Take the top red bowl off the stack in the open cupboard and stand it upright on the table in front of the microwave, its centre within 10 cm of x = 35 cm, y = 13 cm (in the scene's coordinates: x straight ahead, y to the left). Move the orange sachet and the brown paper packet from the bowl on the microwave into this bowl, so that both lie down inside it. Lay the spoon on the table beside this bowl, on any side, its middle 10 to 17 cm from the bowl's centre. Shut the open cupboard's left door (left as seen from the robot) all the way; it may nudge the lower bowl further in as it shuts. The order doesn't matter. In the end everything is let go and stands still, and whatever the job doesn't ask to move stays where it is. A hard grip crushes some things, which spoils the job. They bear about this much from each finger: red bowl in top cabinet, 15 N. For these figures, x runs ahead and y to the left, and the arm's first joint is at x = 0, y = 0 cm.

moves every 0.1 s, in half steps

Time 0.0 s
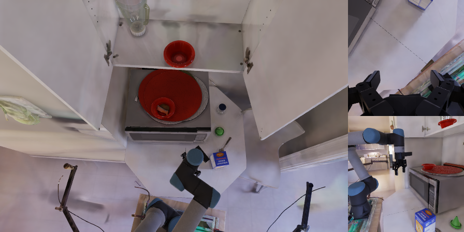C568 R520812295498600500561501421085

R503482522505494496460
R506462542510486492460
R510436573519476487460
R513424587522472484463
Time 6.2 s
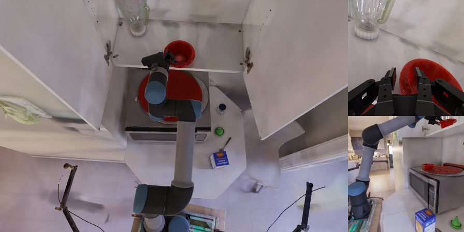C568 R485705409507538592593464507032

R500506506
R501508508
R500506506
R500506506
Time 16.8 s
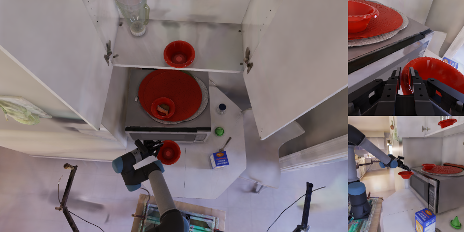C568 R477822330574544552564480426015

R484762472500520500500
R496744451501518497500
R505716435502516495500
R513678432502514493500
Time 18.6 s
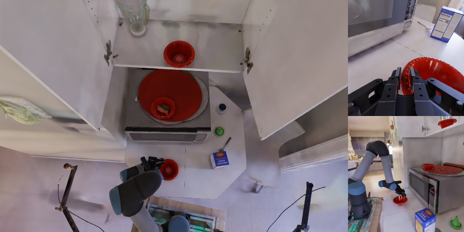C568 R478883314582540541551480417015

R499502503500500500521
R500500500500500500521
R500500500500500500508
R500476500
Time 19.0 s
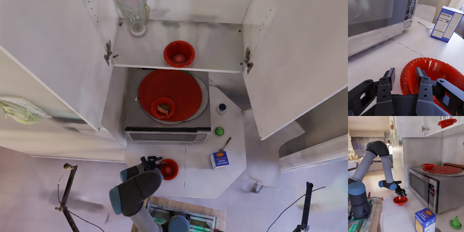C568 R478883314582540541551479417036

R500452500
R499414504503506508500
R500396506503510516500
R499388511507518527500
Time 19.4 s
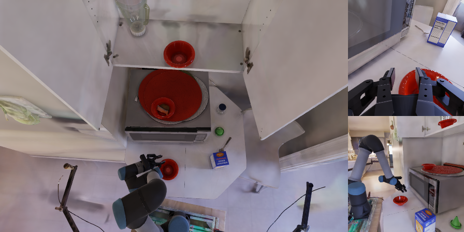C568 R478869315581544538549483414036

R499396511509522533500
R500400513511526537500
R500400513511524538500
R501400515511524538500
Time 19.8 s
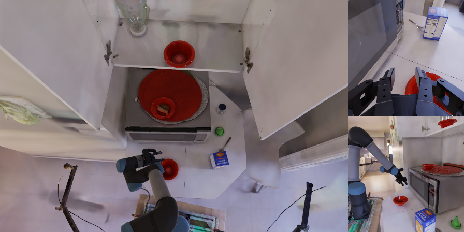C568 R478851317575560529538498407036

R500402517511524537500
R500404523511526537500
R500406530511526537500
R500408538511526537500
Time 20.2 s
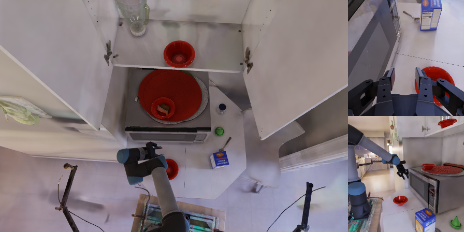C568 R478834321563574523522511403036

R500410542511524537500
R501414552511524537500
R501416559511524537500
R501420570509524537500
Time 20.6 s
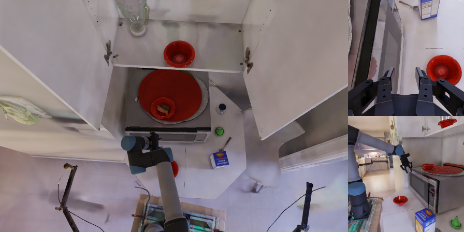C568 R478819331548585519503520402036

R500422574509524537500
R500428587509526537500
R502430590511526537500
R500434599511526537500
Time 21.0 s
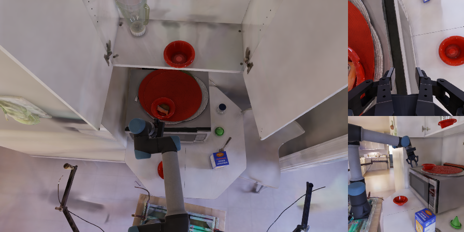C568 R477805346530594519483525405036

R501436601511524537500
R500436606509524537500
R502436605509524537500
R502436605509524537500
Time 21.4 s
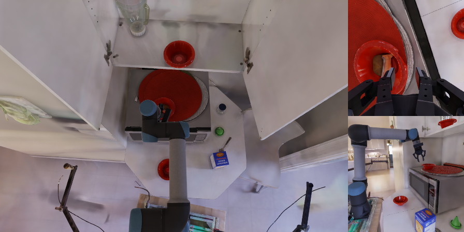C568 R477793365511597521463524410036

R502438605509524537500
R502460567506516523500
R502484529503508509500
hold
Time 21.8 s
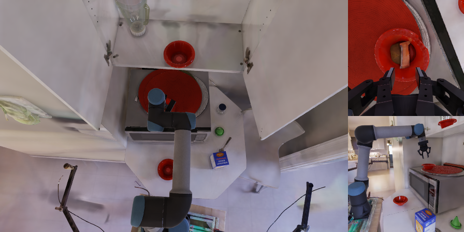C568 R477787376500597524453522415036

hold
hold
hold
R501548516490502497500
R504642543476504491500
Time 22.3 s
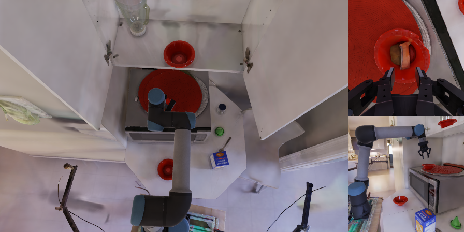C568 R478792378502598521452519414036

R505682551471504489500
R502622531480502492500
R501540508493500498500
hold
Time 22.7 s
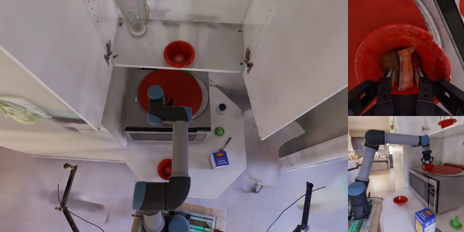C568 R478811383506599511452512413036

hold
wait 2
R500504500
R500506500
R500506500
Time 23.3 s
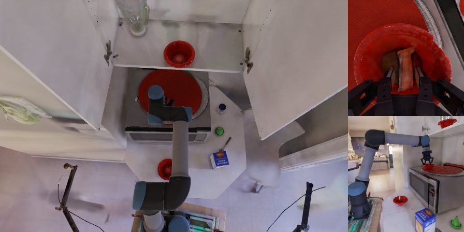C568 R478812383506599510452512413036

R500504500
R500506500
R500508500
R500508500
R500504500
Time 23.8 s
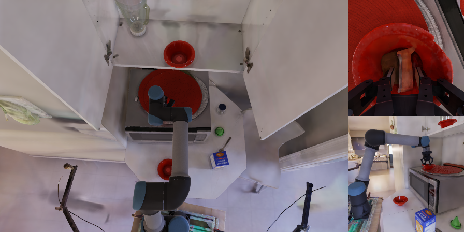C568 R478812383506599510452512413036

R500506500
R500506500
R500508500
R500506500
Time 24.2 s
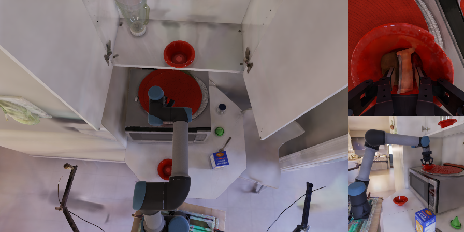C568 R478813383506599510452512413036

R500508500
R500508500
R500506500
R500506500
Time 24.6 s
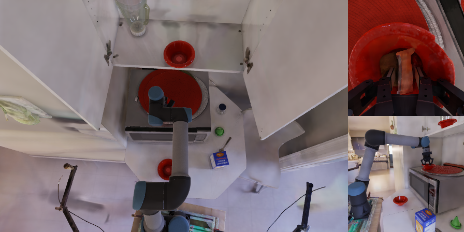C568 R478814383506599510452512413036

R500506500
R500508500
R500506500
R500506500
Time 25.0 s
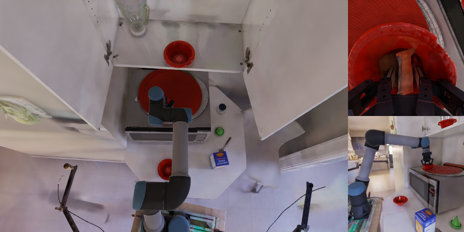C568 R478815383506599511452512413036

R500506500
R500508500
R500500500
R500500500
hold
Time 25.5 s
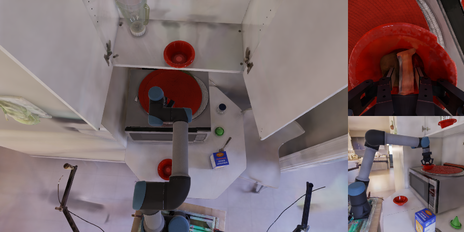C568 R478815383506599511452512413036

hold
R500500500500500500464
R500498500500500500464
R500498500500500500465
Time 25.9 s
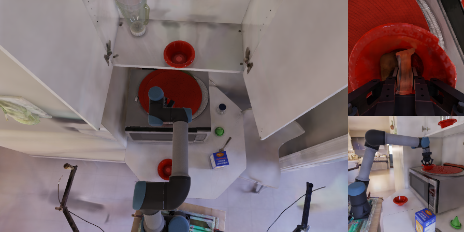C568 R478815383506599511452512413021

R500500500500500500479
R500500500500500500479
R500500500500500500479
R500476500
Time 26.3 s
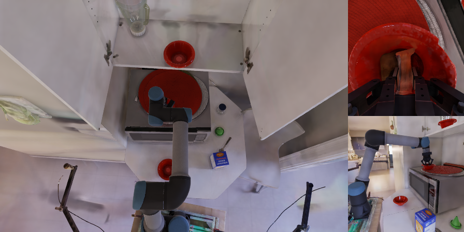C568 R478814383506599510452512413021

R500454500
R501420497
R500402494
R505394465504500501490
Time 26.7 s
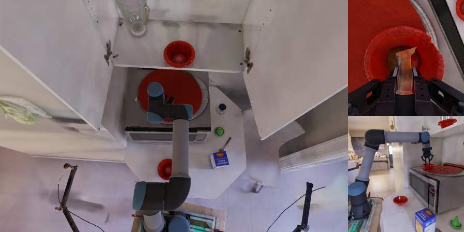C568 R478802382506599510452511413021

R508400436
R514412404508500499490
R513418396508500499490
R514424387508500499490
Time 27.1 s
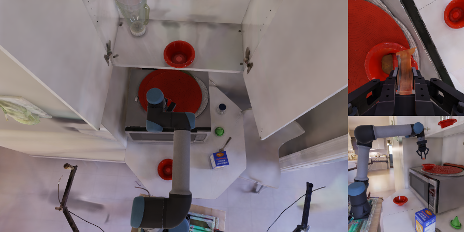C568 R480787366506599514452515414021

R515424389506500500490
R515426389506500500490
R515428389506500500490
R513428390508500499490
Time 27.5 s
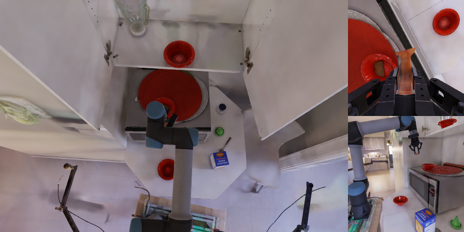C568 R483774347506598518452518414021

R515428389508500499490
R515428389509500501490
R515428389507500502490
R513428390506500500490
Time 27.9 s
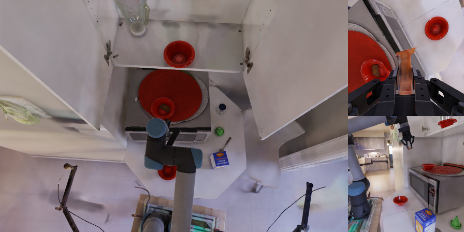C568 R485761327506597522452522415021

R512428388506500500490
R509454427
R505478466
hold
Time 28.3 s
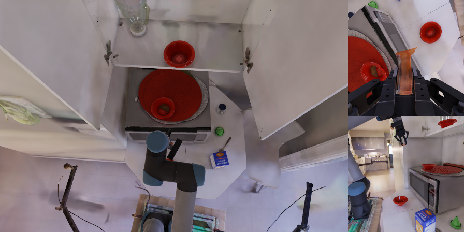C568 R487754316505597524452524416021

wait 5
R499506504
R501526516
R505556534497500499490
R509590550
R511622557496500499490
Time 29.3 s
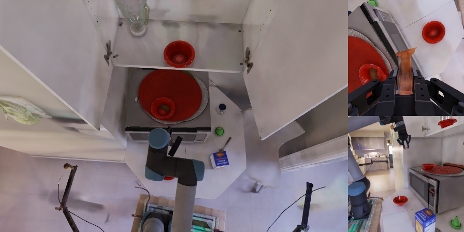C568 R488765322506597524452524415021

R512650559496500501490
R513674555494500500490
R512694547494500500490
R509710531494500500490
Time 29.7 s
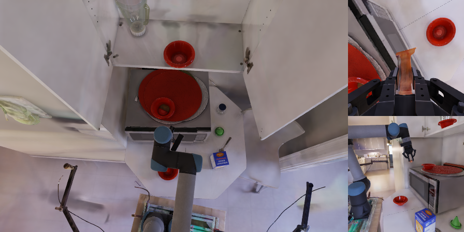C568 R490796331506598521452521415021

R506718511494500500490
R502722489492500501490
R502718468492500501490
R498708446492500501490
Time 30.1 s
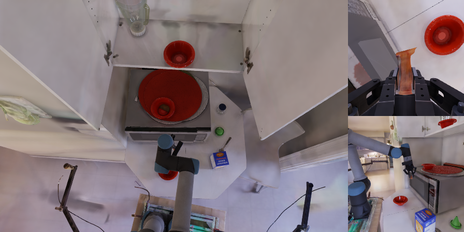C568 R490835329505598517452517414021

R494692428494500500490
R492674414494500500490
R491654408494500500490
R491630406494500500490
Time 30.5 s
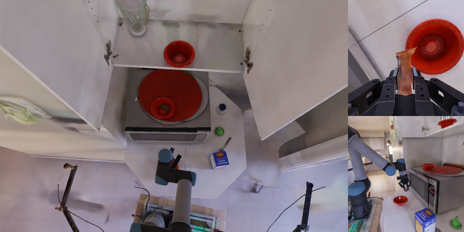C568 R489865314505599513452514414021

R490604410
R492580422496500499490
R494556439
R497534461
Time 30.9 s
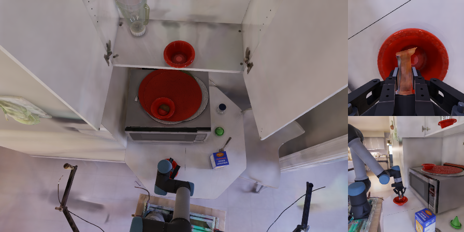C568 R487879301505599511452512413021

R498516482
R500506494
hold
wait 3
R500512500
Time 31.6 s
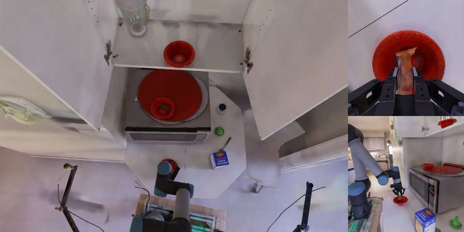C568 R487880299505599511452512413021

R500520500
R499528498
R499528498
R499528498
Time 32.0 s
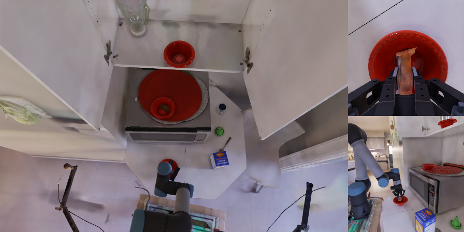C568 R487885299505599511452512413021

R498528501
R497528499
R499528498
R499528498
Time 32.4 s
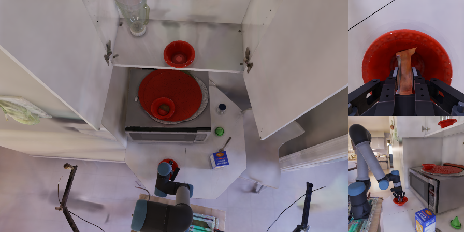C568 R487890299505599511452512413021

R500528500
R498522501
R499514498
R499504498500500500514
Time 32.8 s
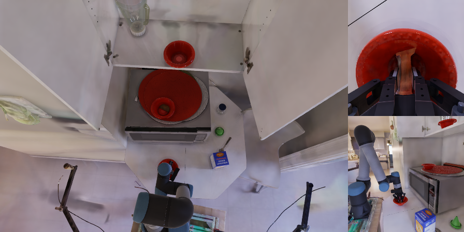C568 R487893299505599511452512413021

R499502498500500500513
R500500500500500500513
R500500500500500500507
R500476500
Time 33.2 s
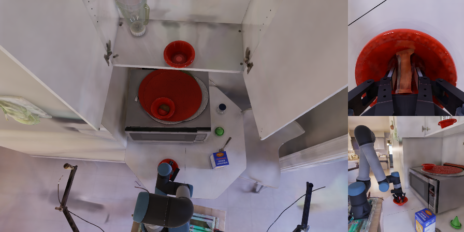C568 R487893299505599511452512413033

R500454500
R499418504500500500475
R499400509502500499475
R499378515504500501476
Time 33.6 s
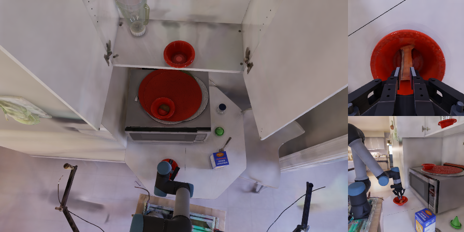C568 R487879300505599511452512413013

R498374520507500502492
R497370522505500502500
R498370524505500502500
R497372528505500502500
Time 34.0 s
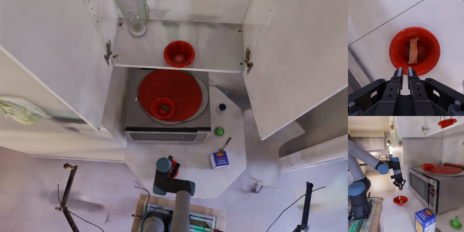C568 R487856303504599513452514413009

R495374535507500502500
R494380551507498502500
R493384560
R491394573505498502500
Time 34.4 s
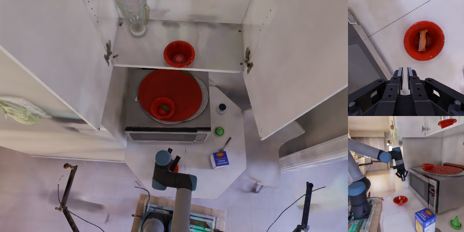C568 R486835312503599517452516414009

R489400580
R487410591504500501500
R487416598504500501500
R487424602
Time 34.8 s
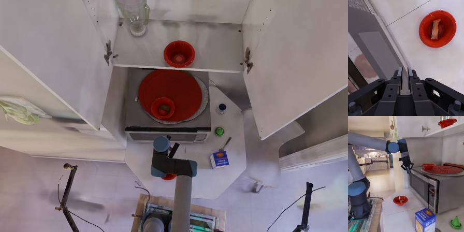C568 R484819328502598520452518414009

R488428606
R487430608503500501500
R487430608
R486432606505500502500
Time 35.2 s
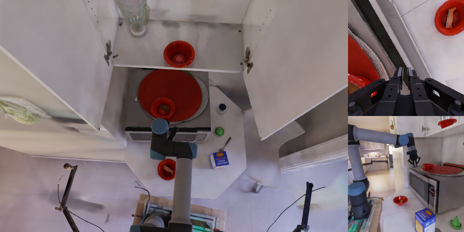C568 R482806348502598521452519414009

R484432607
R485432609
R485432609503500501500
R487432608
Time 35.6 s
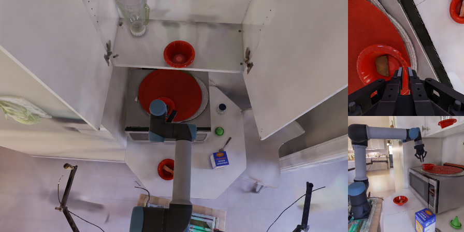C568 R479794367501597523452521415009

R486432606503500503500
R490456569
R495482529
hold
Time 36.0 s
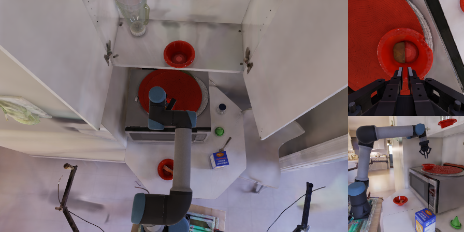C568 R478787378500597524452521415009

hold
hold
R510548524497502492500
R530640564493504481500
R539680577490506476500
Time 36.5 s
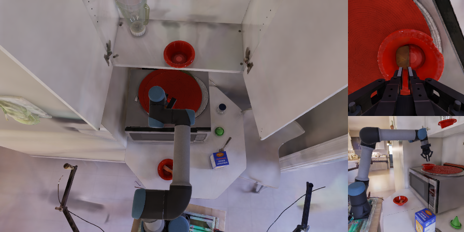C568 R481801385507597522452522415009

R527624548493504486500
R509540514
R500504500
hold
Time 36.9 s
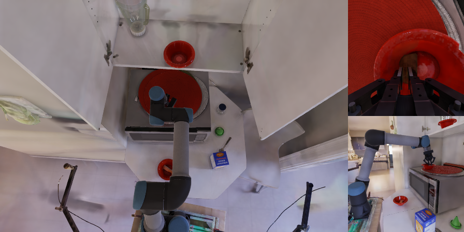C568 R483811388511597520452522415009

hold
R502504499
R502506499
R500508500
R500506500
R500506500
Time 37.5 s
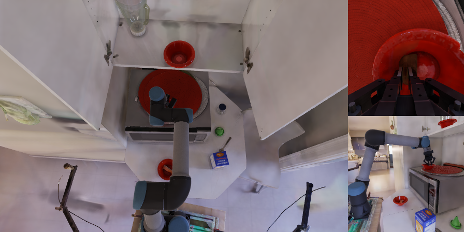C568 R483812388511597520452522415009

R502506499
R500506500
R502508499
R500508500
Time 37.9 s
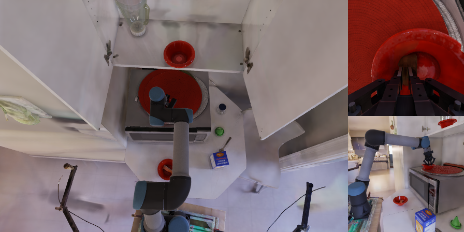C568 R483812388511597520452522415009

R502506499
R500506500
R500508500
R500508500
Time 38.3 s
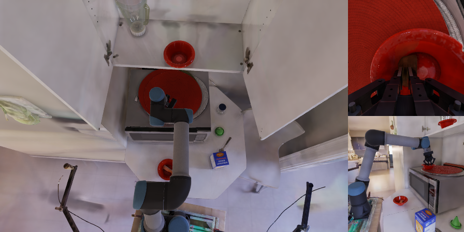C568 R483813388511597520452522415009

R500508500
R500508500
R500510500
R500500500
